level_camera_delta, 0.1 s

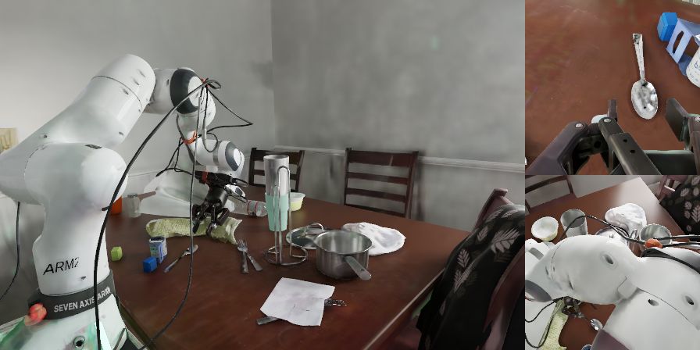R -218 383 970, -30 59 -75, -93 -3 36, 50. Camera 443, -1 21 98, 100 4 0

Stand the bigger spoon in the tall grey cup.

R492508512496502498501
